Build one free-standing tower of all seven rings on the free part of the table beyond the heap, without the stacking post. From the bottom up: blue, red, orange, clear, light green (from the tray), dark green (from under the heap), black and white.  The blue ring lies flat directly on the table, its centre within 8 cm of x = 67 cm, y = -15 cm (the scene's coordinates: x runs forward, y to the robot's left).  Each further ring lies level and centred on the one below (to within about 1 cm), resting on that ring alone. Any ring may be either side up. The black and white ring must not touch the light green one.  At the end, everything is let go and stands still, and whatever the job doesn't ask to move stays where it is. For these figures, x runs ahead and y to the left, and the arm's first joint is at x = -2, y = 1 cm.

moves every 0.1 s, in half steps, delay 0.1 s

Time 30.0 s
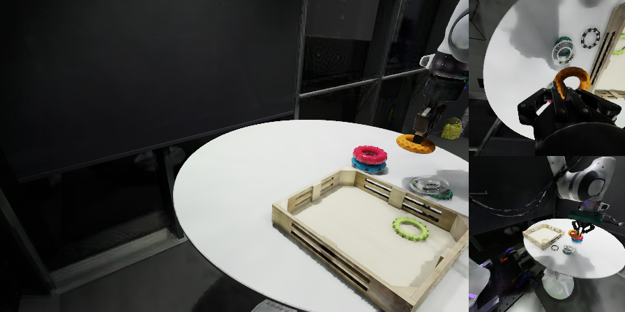C528 R621583412492600505422497438015e656458310

R415522642491506484490
R444536607493506485490
R473550577495506487490
R499540545498506488490
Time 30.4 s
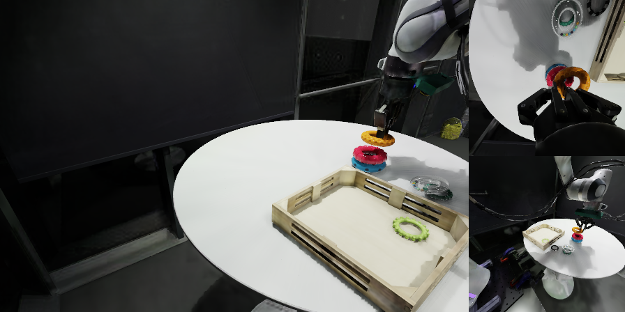C528 R607587428494600501422496438015e649472323

R514522528500506488490
R518500517500506488490
R517486513500506488490
R516482507500506488490
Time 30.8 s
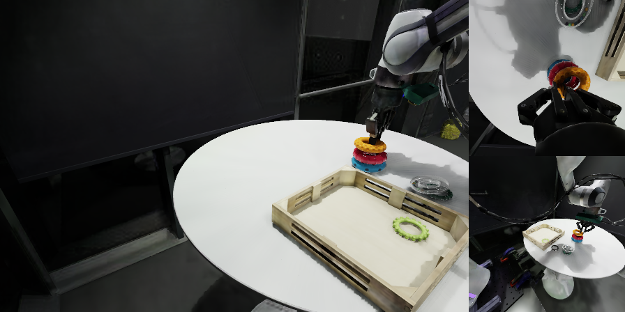C528 R606593431495600501421496438015e647478328

R515484505500506488490
R511488504500504490490
R508494500501502494490
R506498499
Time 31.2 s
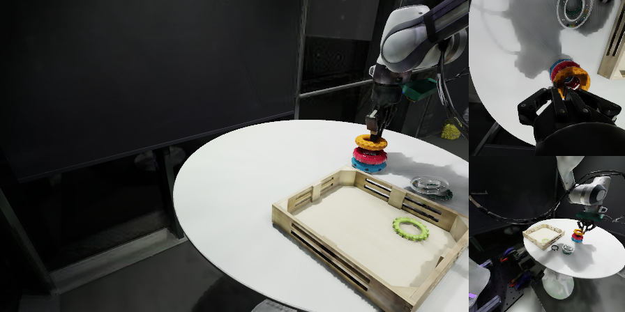C528 R607591432499600501420500440015e646478328

R505500497
R504500497
R501500496
R499500496
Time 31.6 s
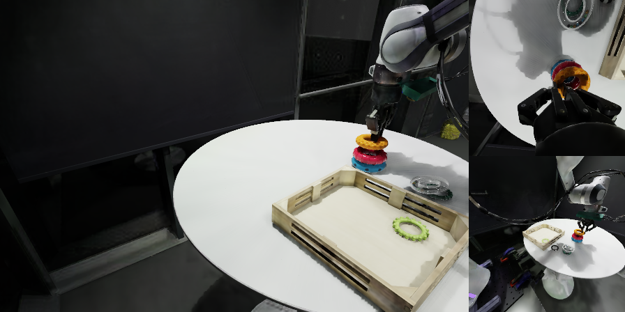C528 R608591433500600501420501440015e645478328

R499500496
R499500496
R499500496
R499500496
R499500496
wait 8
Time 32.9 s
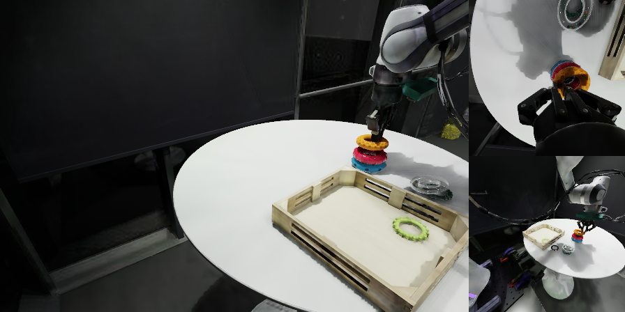C528 R608591432500600501420501440015e645478328

hold
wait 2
R498514500
R498526498498500500490
R497530496
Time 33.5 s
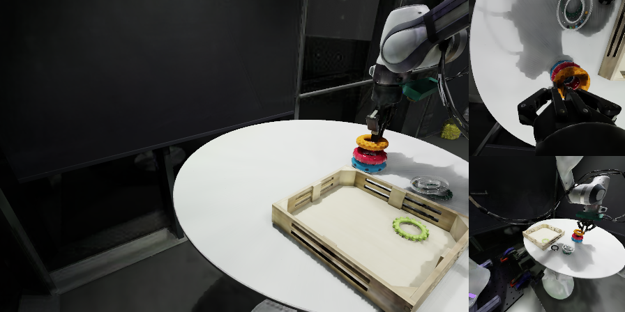C528 R608591432500600501420501440015e645478328

R498532500
R497526505
R498520509
R498514509
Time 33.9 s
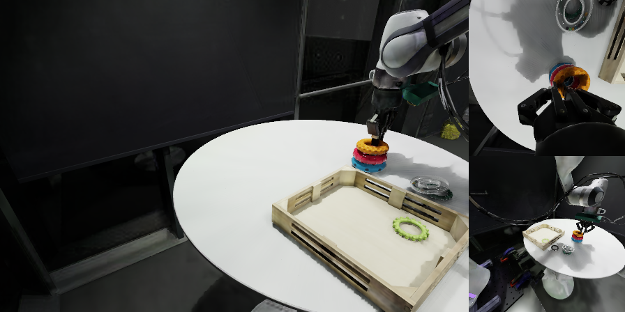C528 R608594430500600500420500440015e645478328

R498512511
R498512511
R498512511
R498510511500500500523
R498508511500500500523
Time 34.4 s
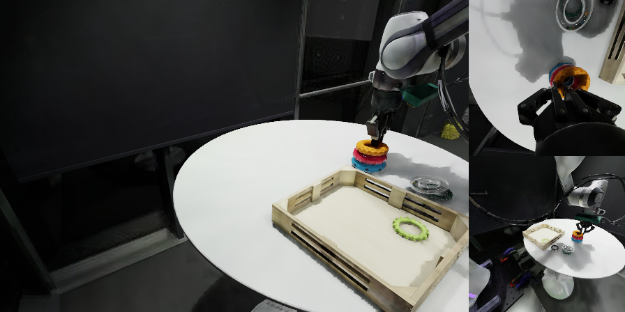C528 R607595430500600500420500440015e645479328

R498504511500500500523
R500502508500500500515
R499500504500500500507
hold
